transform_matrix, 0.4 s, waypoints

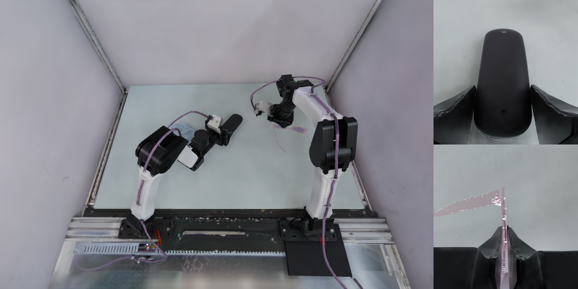R 427 -255 96, 15 11 -98, 98 -18 13, 4. L 436 -1 50, 81 -58 -11, -57 -81 10, 61. Camera -122 12 854, 51 3 -86, 1 -100 -3
right matrix: 0.165 0.975 0.148 0.427 0.977 -0.182 0.108 -0.255 0.132 0.127 -0.983 0.096; gripper: 0.004
left matrix: 0.142 -0.575 0.806 0.436 0.018 -0.813 -0.583 -0.001 0.990 0.098 -0.105 0.050; gripper: 0.061

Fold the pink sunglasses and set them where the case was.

right matrix: 0.171 0.974 0.151 0.428 0.976 -0.188 0.107 -0.255 0.133 0.129 -0.983 0.096; gripper: 0.000
left matrix: 0.144 -0.580 0.802 0.435 0.023 -0.808 -0.589 -0.001 0.989 0.103 -0.103 0.036; gripper: 0.019
